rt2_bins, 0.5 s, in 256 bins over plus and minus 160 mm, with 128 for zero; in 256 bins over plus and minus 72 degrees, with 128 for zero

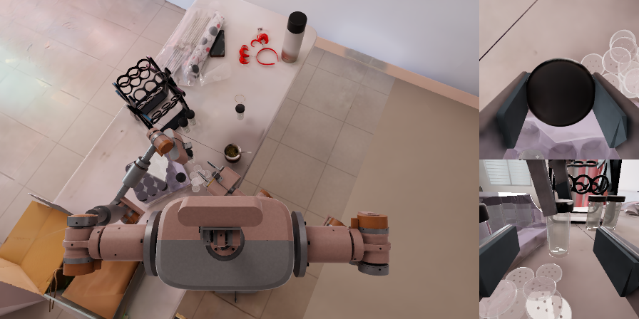R 359 133 79, 63 78 -4, 78 -63 0, 60. L 426 214 93, 9 -27 -96, -94 -34 1, 44. Camera -43 -42 1355, 33 1 -94, 1 -100 -1

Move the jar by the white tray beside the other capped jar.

0 125 125 129 127 128 128 60 128 128 132 128 128 128 255
